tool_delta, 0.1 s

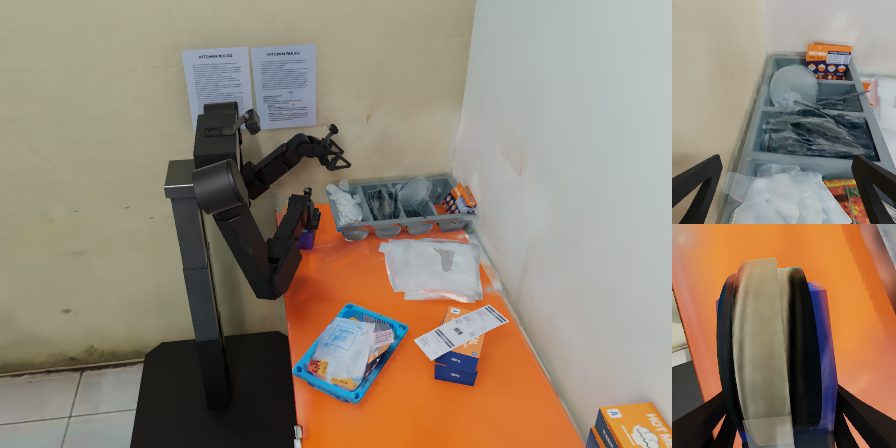R -106 1197 1735, 7 87 48, 98 2 -17, 62. L 29 1009 1894, 87 44 22, 24 0 -97, 98. Camera 1262, 0 56 83, 100 0 0

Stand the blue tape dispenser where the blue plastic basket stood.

R534491513501501495460 L500500500500500500502
